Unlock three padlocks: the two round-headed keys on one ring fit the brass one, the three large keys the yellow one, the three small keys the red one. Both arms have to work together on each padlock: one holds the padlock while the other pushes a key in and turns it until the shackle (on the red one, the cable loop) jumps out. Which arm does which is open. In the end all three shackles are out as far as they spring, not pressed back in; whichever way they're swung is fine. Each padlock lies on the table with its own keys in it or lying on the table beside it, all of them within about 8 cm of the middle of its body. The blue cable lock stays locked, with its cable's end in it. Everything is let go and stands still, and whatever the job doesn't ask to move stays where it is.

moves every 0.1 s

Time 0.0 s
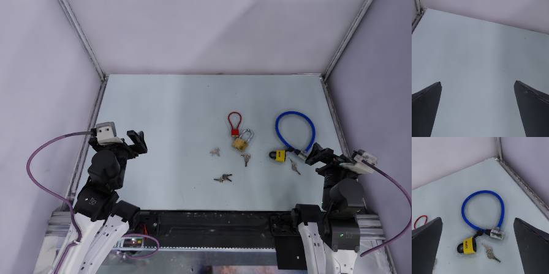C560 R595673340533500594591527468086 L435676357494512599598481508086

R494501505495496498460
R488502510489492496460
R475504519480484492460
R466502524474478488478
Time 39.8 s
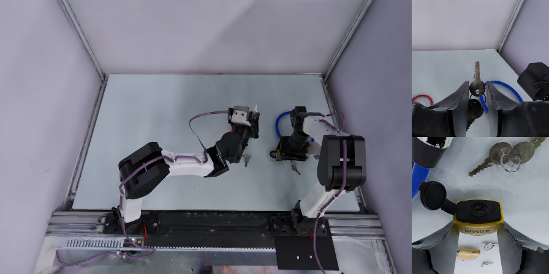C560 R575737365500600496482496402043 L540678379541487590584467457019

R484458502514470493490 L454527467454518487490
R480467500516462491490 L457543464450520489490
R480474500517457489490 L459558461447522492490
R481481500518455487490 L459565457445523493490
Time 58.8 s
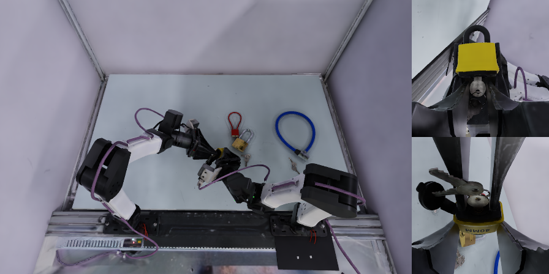C560 R512713357455516588539415535043 L508709352591540494540414531019

L503502502
R498498499 L502500501
R498498499 L501500501
R498498499
R498498499
R498498499
R498498499
R498498499
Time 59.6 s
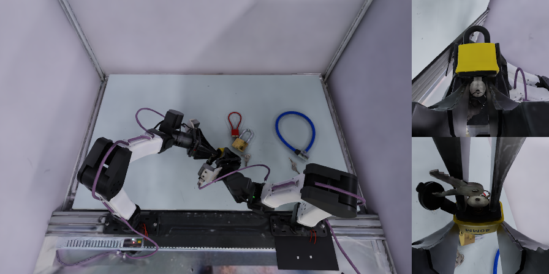C560 R513713357456516588539415535043 L508709353592540494540413531019

R498498499
R498498499
R498498499
R498498499
R498498499
R498498499 L500500501505503503490
R498498499 L501500501510507507490
R498498499 L500500501518512512490
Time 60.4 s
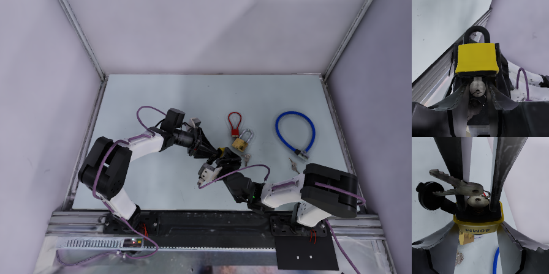C560 R513713358457516589539415534043 L509708353590542493543413526019

R497499498 L499500500523515515490
R495500498500497500490 L498501499527517517490
R494501497500496500490 L497502499529519518490
R494502497499496500490 L497503499529519518490
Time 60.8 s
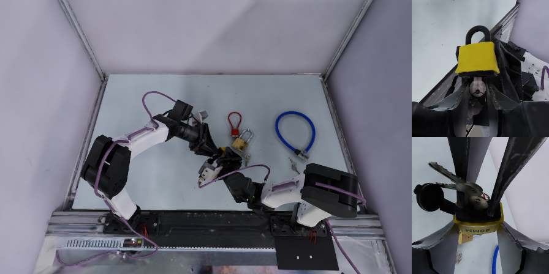C560 R514712358458515590541415533043 L510708353581558491558419498019

R494502497499496500490 L497503498528520517490
R494502497499496500490 L497503498526518516490
R494502497499496499490 L497502498523517514490
R494502497499496500490 L497502498518514511490
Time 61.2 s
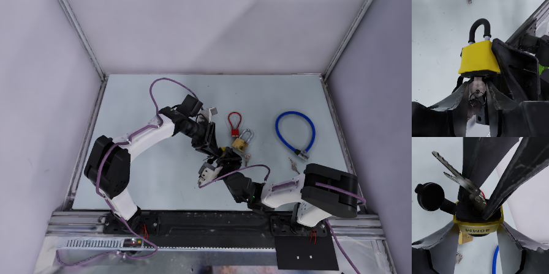C560 R513712358458515589540415533043 L509708353569572495567433469019

R495502498499496500490 L497502499514512508490
R496501498 L498502499509508505490
R498501499 L500502500506506502490
L501501501503504500490
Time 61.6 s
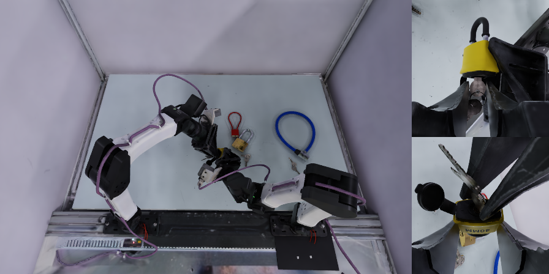C560 R512713357455517588538415536043 L508709352564577496570441459019

L502499501502503499490
R501498501 L503499502502502498490
R502498501 L503499502502502498490
R502497501 L503499502502502498490
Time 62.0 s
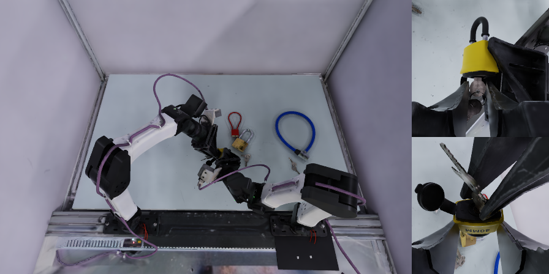C560 R512713357454517587538415536043 L508709352563577496569441458019

R502497501 L503499502502501498490
R502498501 L503498502
R502497501 L503498502
R502498501 L503499502
R502498501 L503498502
R502498501 L503498502
